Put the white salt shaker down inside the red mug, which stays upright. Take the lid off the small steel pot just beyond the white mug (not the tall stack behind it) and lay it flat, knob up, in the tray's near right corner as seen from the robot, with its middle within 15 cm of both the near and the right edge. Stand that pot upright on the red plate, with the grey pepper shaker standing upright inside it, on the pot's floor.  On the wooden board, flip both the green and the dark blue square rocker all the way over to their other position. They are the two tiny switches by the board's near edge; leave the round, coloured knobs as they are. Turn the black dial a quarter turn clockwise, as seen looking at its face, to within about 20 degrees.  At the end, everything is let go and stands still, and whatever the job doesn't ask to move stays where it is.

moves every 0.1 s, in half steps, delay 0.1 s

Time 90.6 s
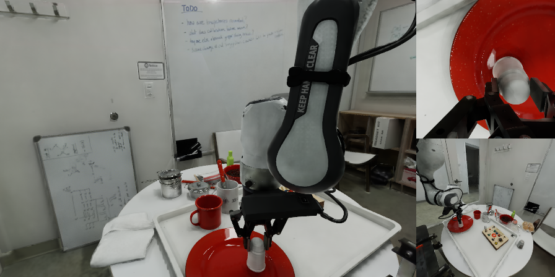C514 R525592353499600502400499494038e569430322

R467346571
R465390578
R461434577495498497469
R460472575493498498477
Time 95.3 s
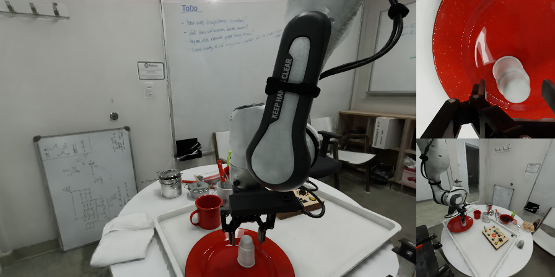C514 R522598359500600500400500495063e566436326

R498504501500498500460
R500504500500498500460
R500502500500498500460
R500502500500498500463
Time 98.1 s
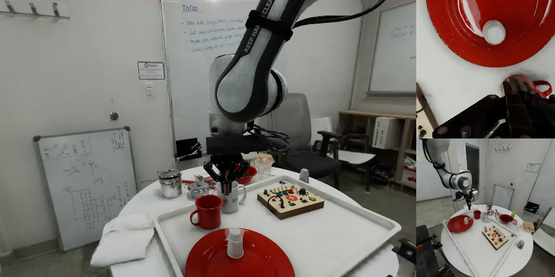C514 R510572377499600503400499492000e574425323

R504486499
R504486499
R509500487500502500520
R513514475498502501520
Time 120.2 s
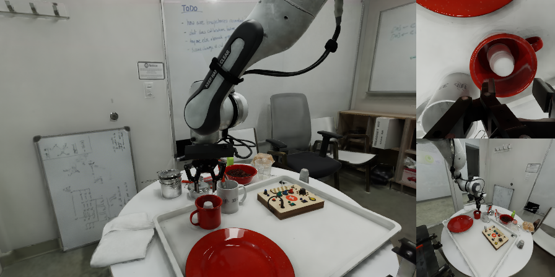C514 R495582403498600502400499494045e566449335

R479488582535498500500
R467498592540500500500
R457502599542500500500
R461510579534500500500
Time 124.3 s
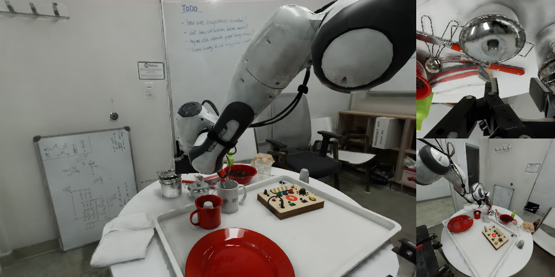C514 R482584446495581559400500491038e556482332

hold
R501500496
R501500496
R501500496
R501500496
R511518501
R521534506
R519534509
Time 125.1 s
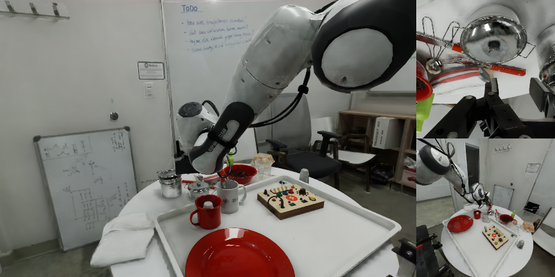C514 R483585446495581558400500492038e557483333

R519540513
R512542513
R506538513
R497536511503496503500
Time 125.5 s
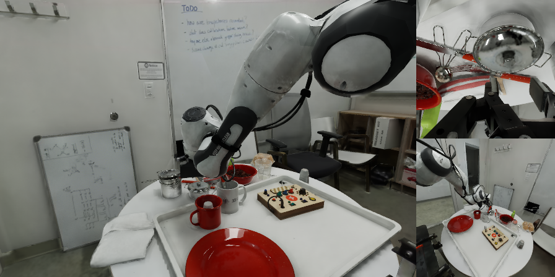C514 R488590446497582557400501494038e558484334

R491532513503494503500
R487530512504494505500
R487522512504496505500
R487522512504496505500
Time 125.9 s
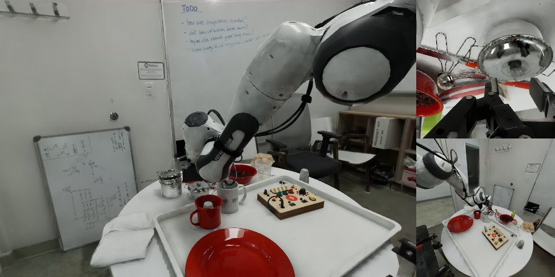C514 R489593447498582557400502494038e558487334

R486522510504496505500
R486526510503496503500
R488526508503496503500
R488522508503496503500
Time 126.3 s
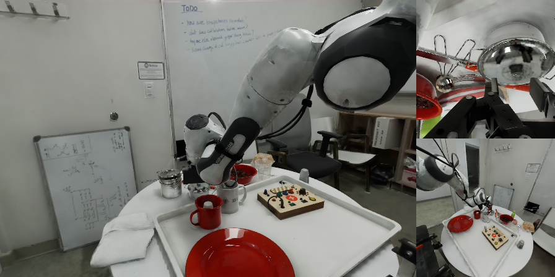C514 R489596447497582557400501493038e559490335

R488518508
R488512508
R487510506
R489508505
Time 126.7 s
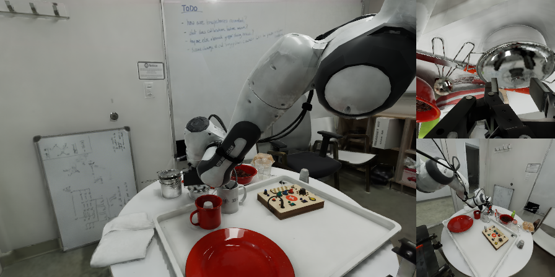C514 R489597448497582557400501493038e560492335

R489508505
R491508505
R491504505
R492500502
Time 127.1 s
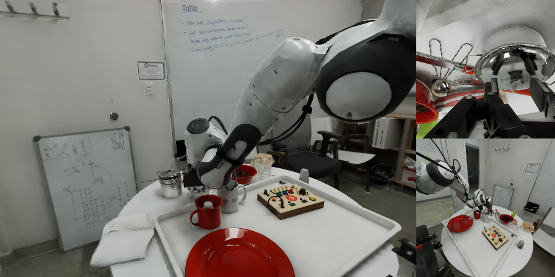C514 R488598448496582558400501492038e561494335

R494498502
R498496501
hold
hold
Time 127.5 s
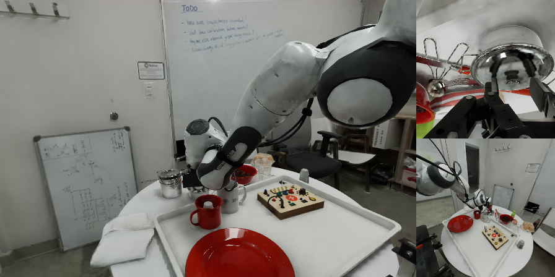C514 R487598448495581558400500491038e561496336

hold
R504498499
hold
hold
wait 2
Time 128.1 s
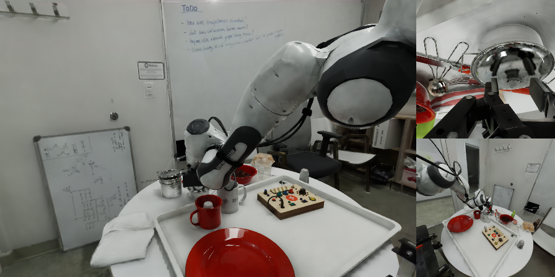C514 R487598449495581558400499492038e561495336

hold
hold
hold
hold
hold
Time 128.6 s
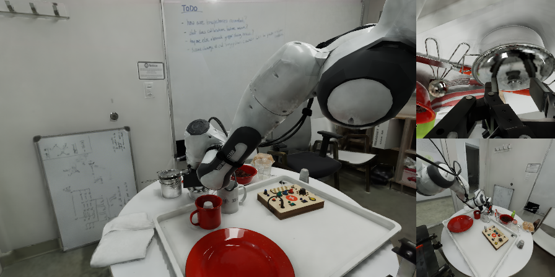C514 R487599448495581558400500491038e561495336

hold
hold
hold
hold
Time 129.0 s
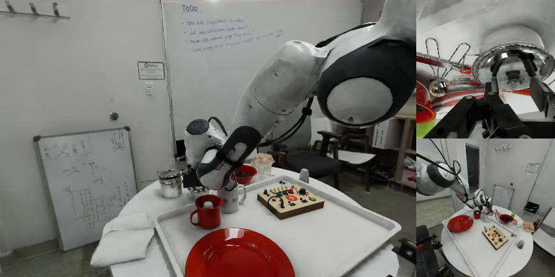C514 R487598448495581558400500492038e561495335

hold
hold
hold
hold
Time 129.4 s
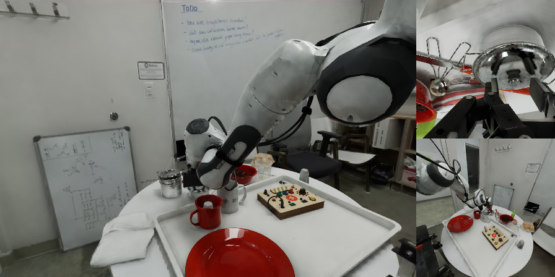C514 R488598448495581558400500492038e561494335

R498500501501500502462
R498500501501500502462
R498500501501500502465
R498500501501500502474
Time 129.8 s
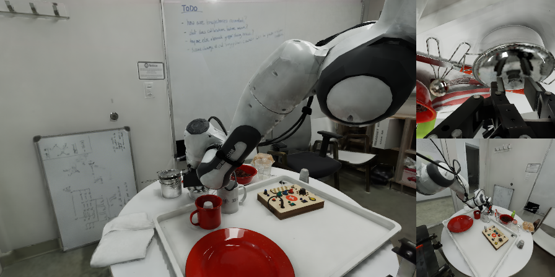C514 R488598448495581558400500492022e561494335

R498502501500500500484
R500502500500500500485
R500502500500500500485
R500502500500500500485
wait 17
R491476490500502500490
R483452478
R485426444500514500490
R494404412500526500490
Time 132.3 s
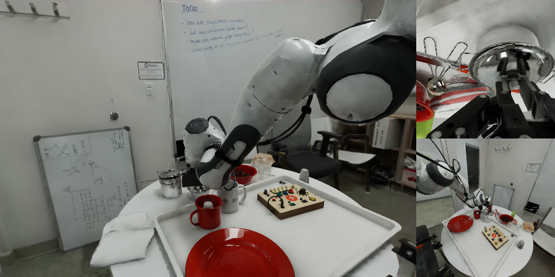C514 R486597447495581558400500491016e559492334

R504388384499536498490
R520380366499542498490
R533408396497534497490
R555412393495538497490
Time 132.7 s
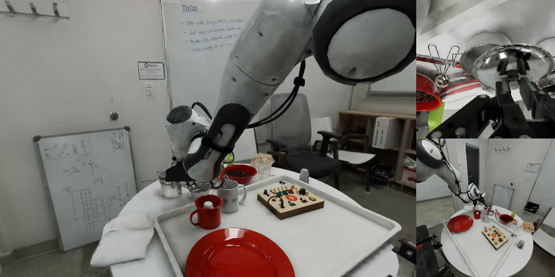C514 R480584433501580560400499504016e550477322

R572414392496544499490
R592428403496544499490
R600440411496542499490
R610452420496540499490
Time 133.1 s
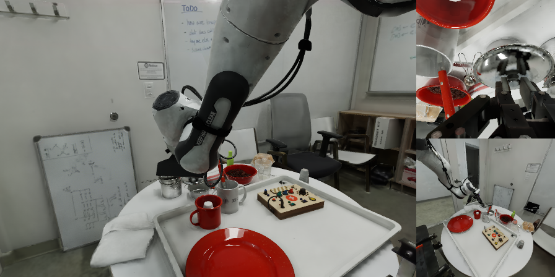C514 R486575420513580558402500521016e546463309

R589464443496532501490
R592476457496530501490
R596484466499528502490
R606488470499530502490
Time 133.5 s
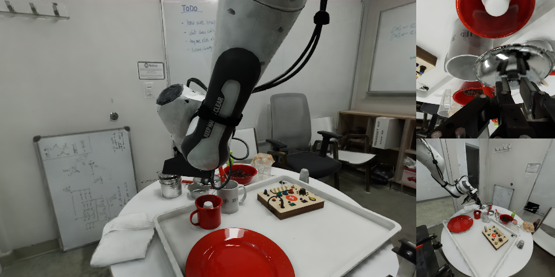C514 R499573412522580555406501535016e545455302

R584486474499524502490
R582486473499522504490
R582486473500524506490
R592488474500526506490
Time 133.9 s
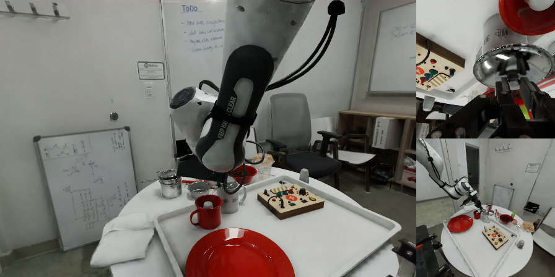C514 R512574410529580552411503546016e545452299

R573486478500520506490
R575488477500520506490
R578488476500522508490
R586490474500526508490
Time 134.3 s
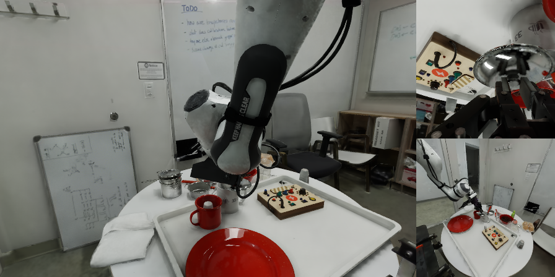C514 R523576408534580550415503553016e546450298

R568486477500522508490
R570486476500522506490
R575488477500522506490
R585490476500524508490
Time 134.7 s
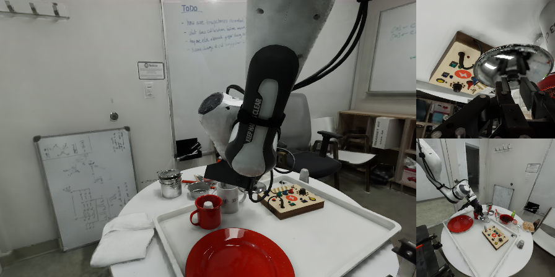C514 R535578405539580546421503562016e546449297

R567488480500520508490
R569488479500522508490
R573488478500524508490
R582490475500526508490
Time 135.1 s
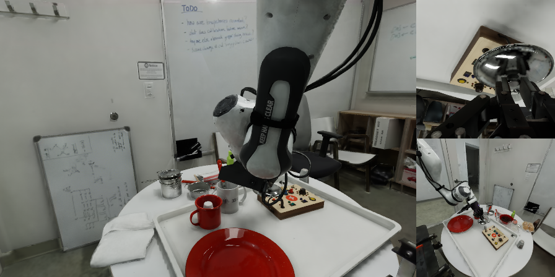C514 R549579403544580541429503570016e547447297

R565488480500520508490
R567490480500522508490
R571492480500524508490
R580494480501526510490
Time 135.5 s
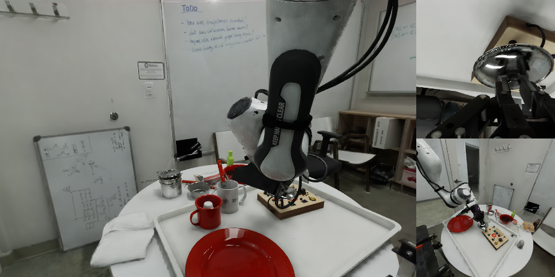C514 R561581400548579537436503577016e547447298

R562492485501522510490
R567494486501522510490
R571494485501524510490
R578496482501526510490
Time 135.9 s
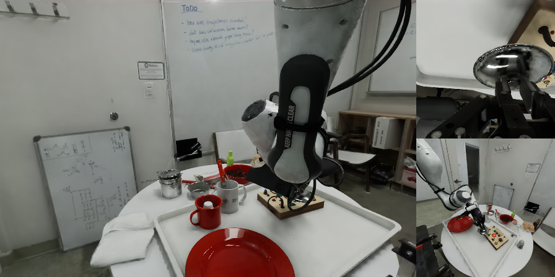C514 R573582398552579533444503583016e548447299

R560494486501522510490
R562494485501522510490
R566496484501524510490
R576500481501526510490
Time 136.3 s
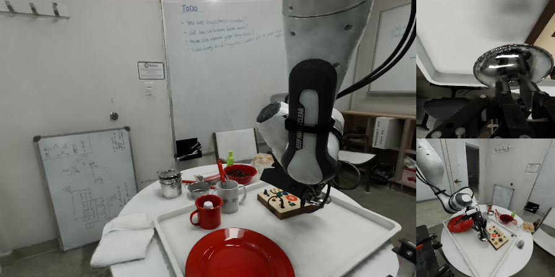C514 R585584396555579528452503588016e548447302

R558498484501522510490
R560502484501524510490
R562504483502524512490
R571508480502526512490
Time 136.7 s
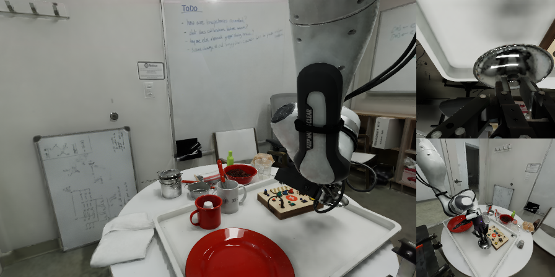C514 R597584394558578522461503592016e549447306

R556506485501522510490
R550524487501520510490
R542544487503520510490
R533548490503518510490
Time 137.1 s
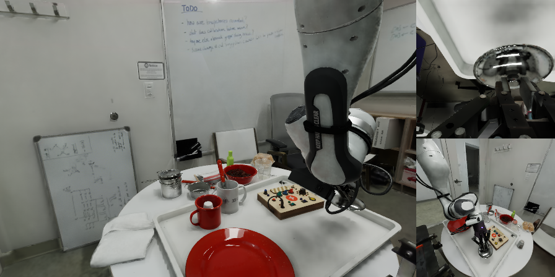C514 R607586391559579517469503595016e551447311

R522558497504512507490
R508560506504508505490
R497558511506506505490
R492550515506504505490
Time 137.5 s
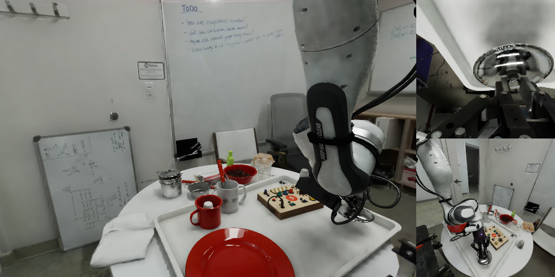C514 R612594388559580513475503597016e552451317

R493542517506504505490
R493536517506504505490
R493530517506504505490
R493522517504504505490
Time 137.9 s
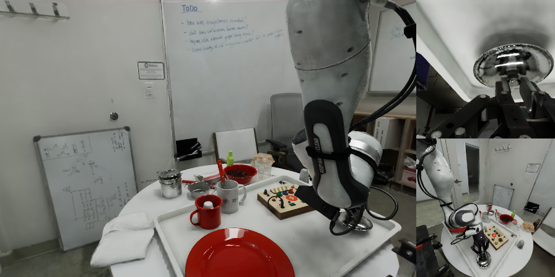C514 R612601388559580513474503597016e551457319

R495520516504504507490
R494520514504504507490
R494520514504504507490
R493522512504504505490
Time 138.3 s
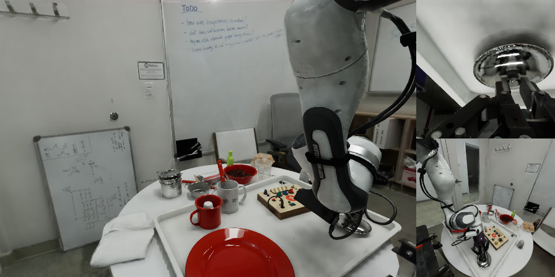C514 R612604388559580513474503597016e550460320

R493516512504506505490
R493510512504506505490
R493506512504506505490
R493504512504504505490
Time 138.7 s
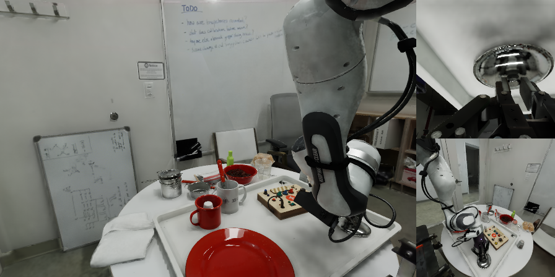C514 R612606389559580513474503597016e550462320

R493504512504504505490
R493504512504504505490
R495504510504504505490
R496502507
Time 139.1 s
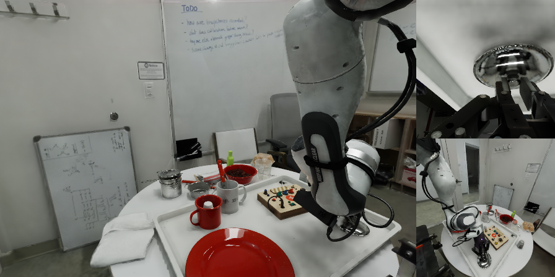C514 R611606389558580513475502597016e551462321

R497502503
hold
R497502497
R497500497
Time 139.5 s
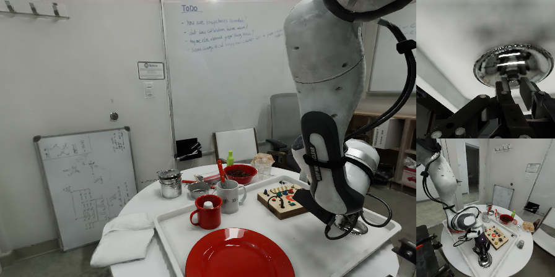C514 R611606391557581514476500597016e551462322

R497500497
R497500497
R497500497
R497500497
R497500497
R497500497
R497500497500500500519
R497500497500500500519
R499500496500500500519
R502496499500500500510
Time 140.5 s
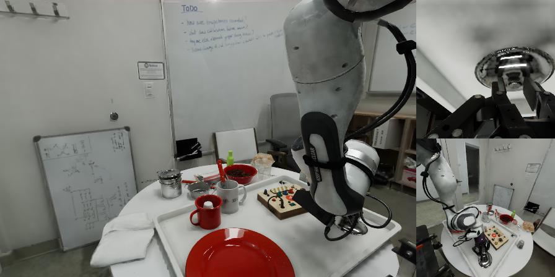C514 R611607390557581514476500597024e551462322

R505494503
R506494505
R506494505
R506494505
R505494503
R505494503
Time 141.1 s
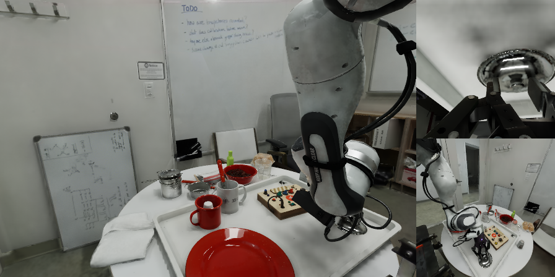C514 R611607390557581514476500597035e551462322

R503494503
R502496501
R500464500
R500432500
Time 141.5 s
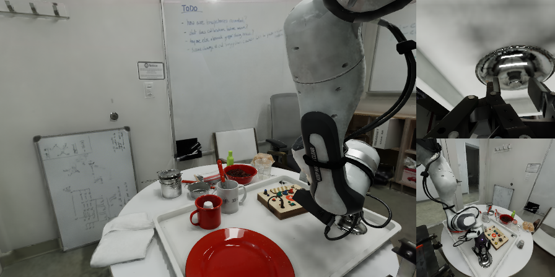C514 R611606390557581514477500597035e551461321

R482394501501500502500
R462368499499502504500
R432388496497506511500
R412418491500510519500
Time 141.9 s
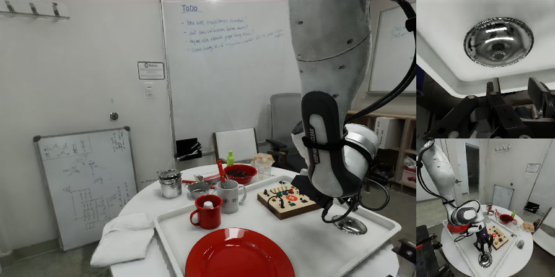C514 R609594394556581516478496597035e552453318

R403448492501512523500
R433470491499510517500
R434482495501512516500
R425490500503514516500
